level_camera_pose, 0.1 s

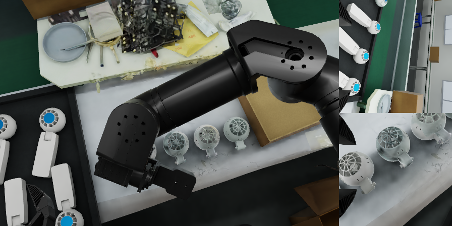R -64 836 177, 5 94 34, -37 34 -87, 70. L -308 689 65, -47 30 83, 87 -2 50, 94. Camera 889, 0 95 31, 100 0 0
R484709294505594534463534413070 L423672266453530583587498550094

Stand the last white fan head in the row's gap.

R484705293505594535463534413070
